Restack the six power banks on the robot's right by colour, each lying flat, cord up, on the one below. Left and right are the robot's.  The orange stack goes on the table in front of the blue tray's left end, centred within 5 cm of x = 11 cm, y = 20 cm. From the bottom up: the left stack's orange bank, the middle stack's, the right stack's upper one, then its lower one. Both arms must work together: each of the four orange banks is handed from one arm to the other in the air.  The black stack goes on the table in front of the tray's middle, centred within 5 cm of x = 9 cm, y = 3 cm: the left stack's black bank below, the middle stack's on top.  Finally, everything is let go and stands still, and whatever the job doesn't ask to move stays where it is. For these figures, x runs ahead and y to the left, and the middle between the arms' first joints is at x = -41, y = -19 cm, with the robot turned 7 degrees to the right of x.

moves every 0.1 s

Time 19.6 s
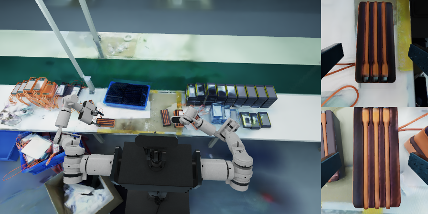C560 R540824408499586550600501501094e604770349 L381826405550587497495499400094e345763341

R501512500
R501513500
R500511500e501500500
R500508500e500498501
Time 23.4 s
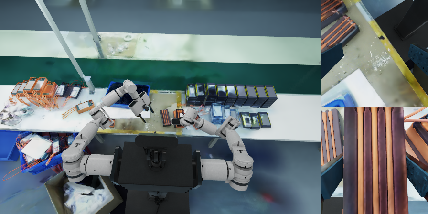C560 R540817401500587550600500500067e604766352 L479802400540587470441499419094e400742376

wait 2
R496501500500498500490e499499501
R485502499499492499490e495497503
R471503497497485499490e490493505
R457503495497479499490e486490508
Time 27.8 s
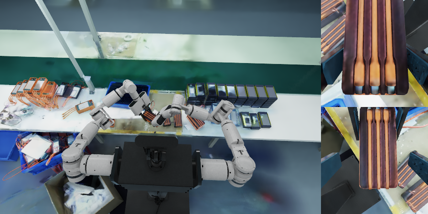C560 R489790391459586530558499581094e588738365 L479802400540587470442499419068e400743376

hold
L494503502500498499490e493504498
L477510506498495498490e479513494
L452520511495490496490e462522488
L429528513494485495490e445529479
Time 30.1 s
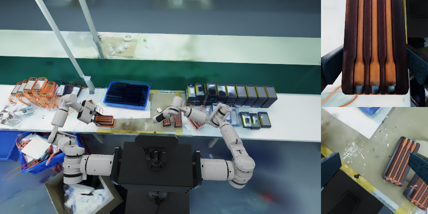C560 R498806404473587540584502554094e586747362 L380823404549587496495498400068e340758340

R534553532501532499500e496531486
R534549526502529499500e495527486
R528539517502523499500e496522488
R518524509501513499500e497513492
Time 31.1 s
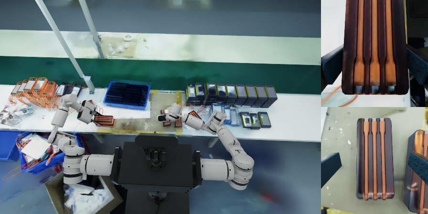C560 R512826414492586550599500516093e585759356 L380823404549587496495499400068e340758340

R500512500501500500495 L500509500
R500509500 L500506500
R500509500 L500504500
R500512500 L500505500
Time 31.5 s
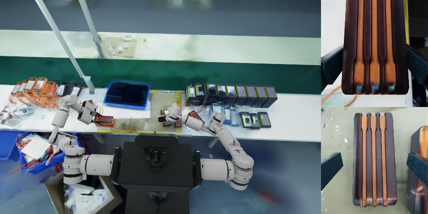C560 R512829414492586550599500516090e585760356 L380826404549587496495498400068e340759340

R500514500 L501506500
R500509499 L501503500
R500509499 L500503500
R500511500 L500504500
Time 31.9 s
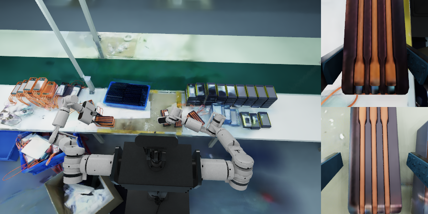C560 R512834414492586550599500516090e584762354 L380827405549587497495499400068e341759340

R501510500 L500504500
R500508500 L500503500
R500505500500500500460 L500501500500500500527
R500501500500500500460 L500500500500500500527
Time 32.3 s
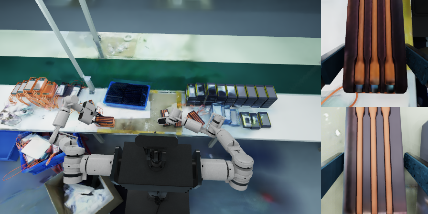C560 R512837414492586550599500516073e584763353 L380828405549587497495499400078e341760340

R500500500500500500460 L500500500500500500522
R500500500500500500460 L500501500500500500509
R500500500500500500460
R500500500500500500460
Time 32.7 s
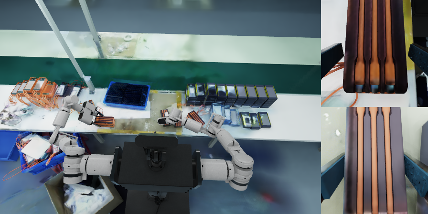C560 R512837414492586550599500516067e584763354 L380828405549587497495499400094e341759340

hold
R500487500 L500490500
R500474500 L500479500
R499469500 L499474499
R500469501 L499471500
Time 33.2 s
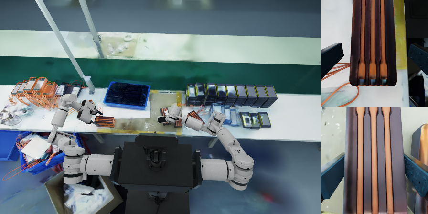C560 R512827413492586550599500516067e584760356 L381820404550587496495498400094e339757340

R500482501 L500483500
R500495501 L500495501
hold
hold
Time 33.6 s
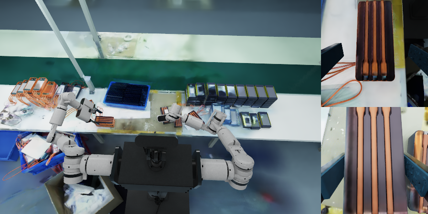C560 R512824413492586550599500516067e584758357 L381817405550587497495499400094e339756341

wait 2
L509501502499501499500e503501504
L534502506499504496500e513503515
L566501512498508494500e526504529
L593497514497512493500e539501542
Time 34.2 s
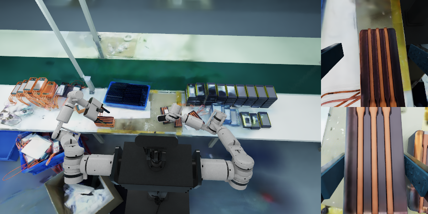C560 R512824413492586550599500516067e584758357 L400818407554584489487496401094e348756349

L612489513498516493500e551495550
L621482507499519495500e560486553
L620477500501520498500e567477551
L611474493503520502500e569469544
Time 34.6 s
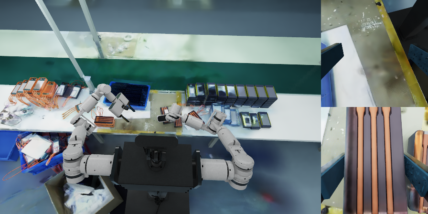C560 R512824413492586550599500516067e584758357 L449811406553581474460496408094e373750368

L596474488505518505500e567464536
L576477487506515506500e559465525
L553482490505512505500e546470516
L531489494503507503500e528481508
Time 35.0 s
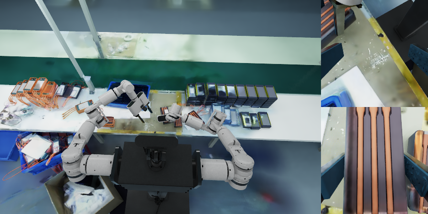C560 R512824413492586550599500516067e584758357 L478802400541586470443499418094e395738377

L512496498502502501500e510493503
L502499500
hold
hold
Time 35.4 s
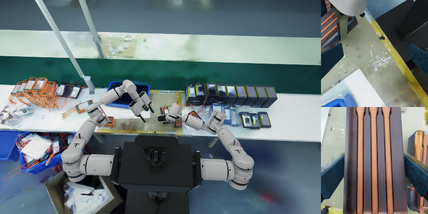C560 R512824413492586550599500516067e585758357 L479801400541587471442500419094e397736378

hold
R497499499499498499490e498499500
R491498495499493499490e498497501
R484496490499487500490e501495503
R478494487498482500490e501494504
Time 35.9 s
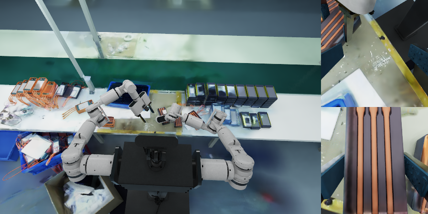C560 R507823411486587547595500530067e585757358 L479801400541587471442500419094e397736378

R473492484498478499490e500492504
R471490481499476500490e500491505
R470487479500475501490e502491505
R471486479500475501490e501492504
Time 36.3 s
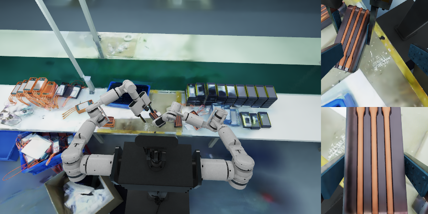C560 R494819403470588538578499563067e585753359 L479801400541587471442500418094e397736378

R474486480501477502490e501492504
R479487483501481502490e502493504
R485490487501486502490e501494503
R490494492501492501490e501497502
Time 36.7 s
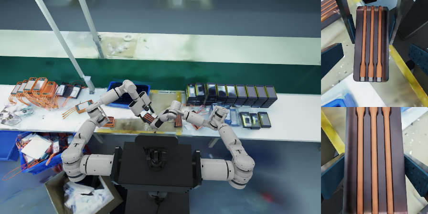C560 R486814397459586530559500580067e586751361 L479801400541587471442500418094e397736378

R496497497e500499500
hold
hold
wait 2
R501483497
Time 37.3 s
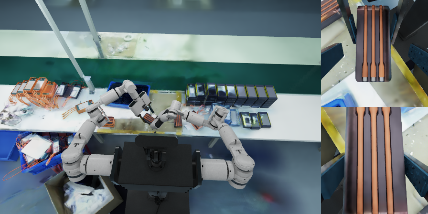C560 R486813396459586530558499581067e586750361 L479801400541587471442500418094e397736378

R502467495499500501490
R502468497
R501475498
R501488499
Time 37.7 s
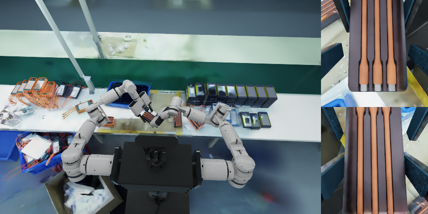C560 R486801395458586529558500582067e586745363 L479801400541587471442500418094e397736378

R500497500
hold
hold
L500500500500500500460
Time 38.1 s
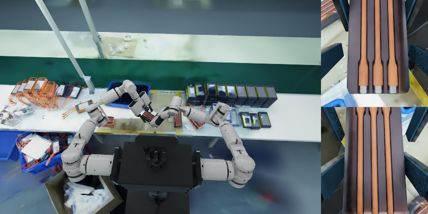C560 R486801395458586529558500582067e586744363 L479801400541587471442500418094e397736378

L500501500500500500460
L500500500500500500460
L500500500500500500460e504507498
L500500500500500500460e505508498
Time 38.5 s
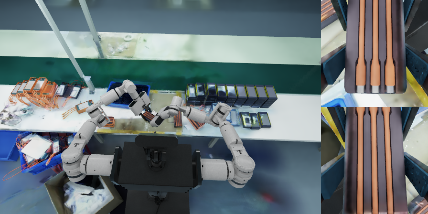C560 R486801395458586530558500581067e586744363 L479801400541587471442500418067e397737378

L500501500500500500460
R500499499500500500527 L500500500500500500460
R500499499501500499527
R504490497501500499523
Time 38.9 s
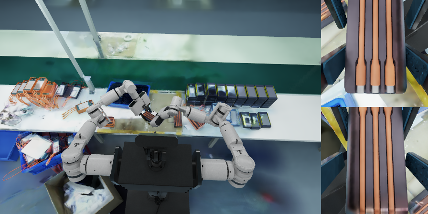C560 R486800394459586530558500581089e586743364 L479802400540587471442500418067e398737378

R508480494500500500509
R510476494
R510477495
R506487497
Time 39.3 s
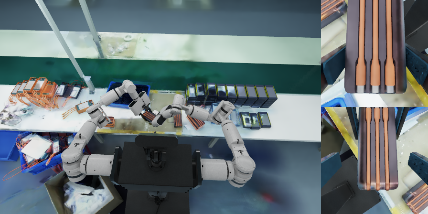C560 R489792392458586529558500582094e588739365 L479802400540587471442500418067e398738377

R502496499
hold
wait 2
L492508503499497499490e492508497
L470527510498487497490e468530488
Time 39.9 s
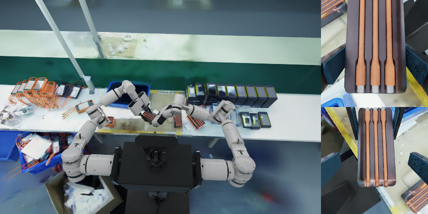C560 R490790391458586530558500582094e589739365 L479802400542586471443500418067e397739377

L440548517497476497490e440551471
L412561517498469499490e426557454
L398560512500468502490e424549443
L403548504501474504490e437532445
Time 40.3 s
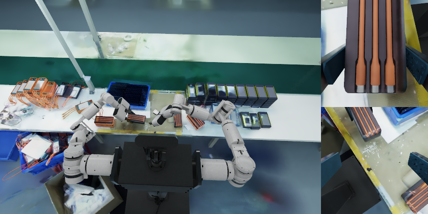C560 R490790391458586530558500582094e589739365 L441827409551586492486499401067e366761360

L434528500501484504490e461515463
L474511498500494502490e485505485
L496502499
hold
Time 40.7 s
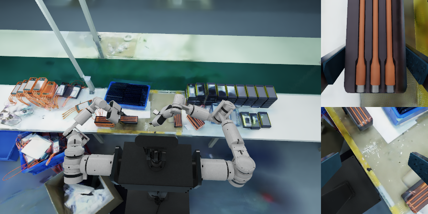C560 R490790391458586530558500582094e589739365 L429832409549587497495499400067e357765352

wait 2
R504504504500503500500e501503499
R515515515499512500500e506512497
R531529526498522499500e511523494
R546541532498529499500e516532490
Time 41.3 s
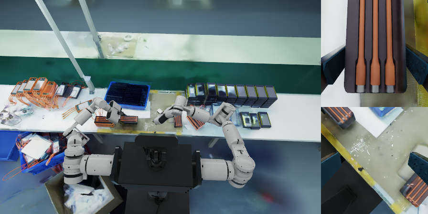C560 R499799399467587537576501565094e592745363 L429832409549587497495499400067e357765352

R557547533498534499500e519537486
R564550530499537499500e520538483
R566547523501536499500e519535481
R562541516502531499500e518531481
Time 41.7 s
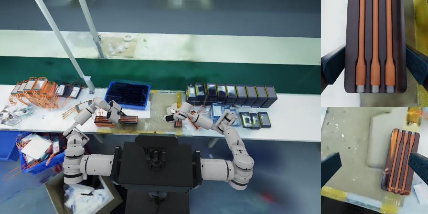C560 R526818410490587548598501518094e599760356 L429832409549587497495499400067e357765352

R551531510502524499500e514524484
R532519504501514499500e508514490
R512507501500505499500e503505496
R502501500
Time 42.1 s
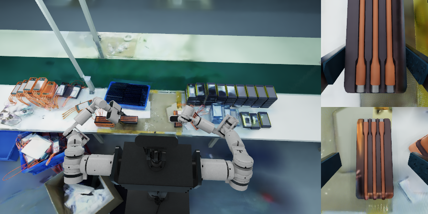C560 R538825411500586550600500500094e602765352 L429832409549587497495499400067e357765352

hold
hold
hold
R499506500 L499504501
R498512501 L499508501
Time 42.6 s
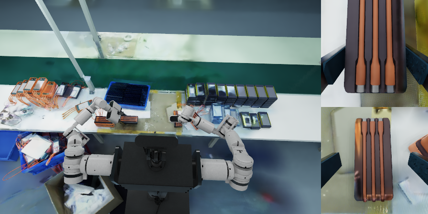C560 R538827411501586550600500499094e602766352 L429833409549587497496499400067e357765352

R498510500 L500507500
R499510500 L500505500
R500512500 L499505500
R500514499 L500505500
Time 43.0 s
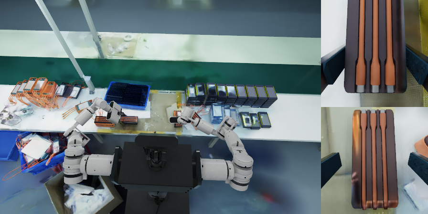C560 R538832412501586550600500499094e602768351 L429835409549587497496499400067e358765352

R500514499 L500506500
R500513500 L500505500
R500511500 L500504500
R500508500 L500503500
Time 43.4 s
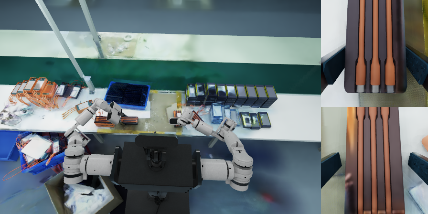C560 R538836412501586550600500499094e602770349 L429837409549587497496499400067e358766351

R500504500500500501460 L500501500501500500527
R500501499500500501460 L499500500501500500527
R500500499500500500460 L500501500500500500523
R500500500500500500460 L500501500500500500509
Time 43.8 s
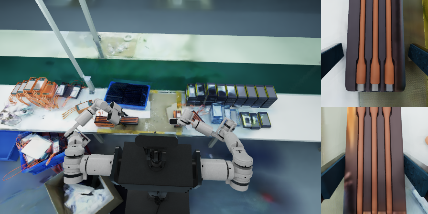C560 R537837411500586551600501500067e602770349 L429837409550587498496500400093e358766351

R500500500500500500460
R500500500500500500460
R500500500500500500460
R500487500 L500490500
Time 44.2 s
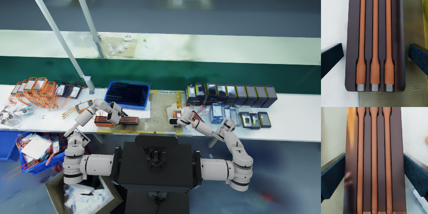C560 R537837411500586551600501500067e602770349 L429837409550587498496500400093e358766351

R500474500 L500479500
R500469501 L499473500
R500469501 L499471501
R500482501 L500483501
